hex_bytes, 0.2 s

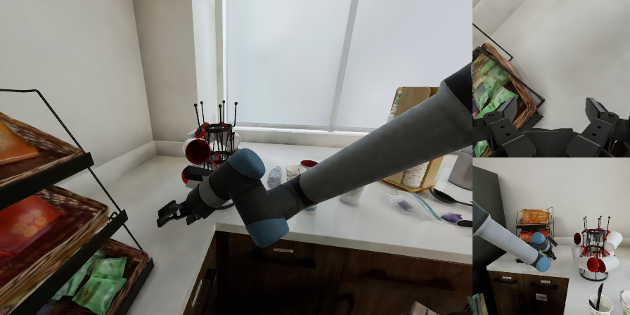R -166 362 443, -68 70 20, 64 44 63, 85. Camera 475, 0 36 93, 100 -1 0

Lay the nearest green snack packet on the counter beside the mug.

7515D38CB854841624000
